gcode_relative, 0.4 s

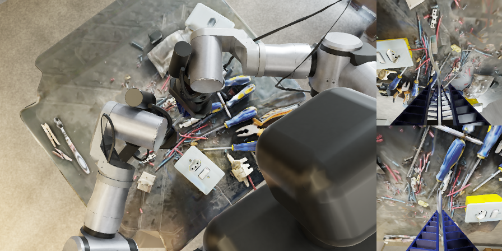R 339 18 99, -4 18 -98, -99 -17 1, 8. L 329 77 137, 4 -21 -98, 98 18 0, 33. Camera 119 148 1276, 16 -10 -98, -55 -84 0

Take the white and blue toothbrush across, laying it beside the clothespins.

T1 G91 G1 X-0.4 Y0.1 Z-0.1 A0.0 B0.0 C0.0 S1.3
T2 G91 G1 X-1.6 Y-3.0 Z-13.7 A0.0 B-0.1 C0.0 S34.3
